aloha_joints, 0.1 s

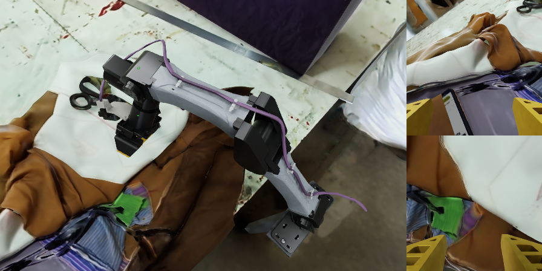R joints 14 132 126 -78 -36 -4, 431 -23 139, -6 59 -80, 32 -75 -58, 47. L joints 32 52 49 -26 37 46, 294 300 270, 91 -14 -39, -31 -86 -41, 71. Camera 152 3 759, 26 -26 -93, -71 -71 0
[0.566, 0.912, 0.854, -0.462, 0.650, 0.797, 0.77, 0.240, 2.309, 2.199, -1.359, -0.631, -0.068, 0.51]

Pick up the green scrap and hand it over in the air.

[0.533, 0.880, 0.775, -0.346, 0.784, 0.965, 0.71, 0.249, 2.290, 2.061, -1.408, -0.826, -0.119, 0.49]
